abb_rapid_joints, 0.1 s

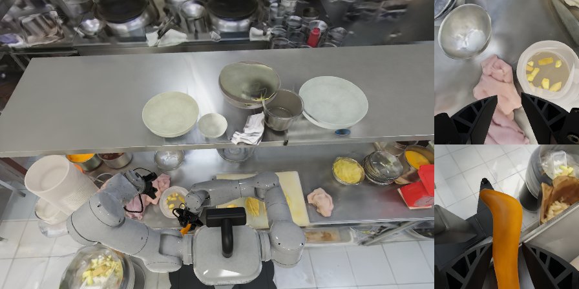R joints -24 -86 -8 -95 8 27 62, 177 181 21, -32 30 -90, 53 84 9, 35. L joints 95 63 -62 -129 -92 1 -19, 334 331 184, 36 -15 -92, -75 -63 -19, 41. Camera -159 28 1310, 54 -2 -84, -4 -100 -1
T_ROB_R: MoveAbsJ [-24.4,-86.3,-8.0,-94.7,7.9,26.6,62.0], vmax, fine, tool0;
T_ROB_R: g_MoveTo 35.2;
T_ROB_L: MoveAbsJ [95.5,63.4,-61.8,-129.1,-92.1,1.5,-19.4], vmax, fine, tool0;
T_ROB_L: g_MoveTo 40.8;

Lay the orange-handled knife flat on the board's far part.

T_ROB_R: MoveAbsJ [-22.6,-85.4,-6.8,-97.3,8.5,28.2,63.2], vmax, fine, tool0;
T_ROB_R: g_MoveTo 0.0;
T_ROB_L: g_MoveTo 42.0;
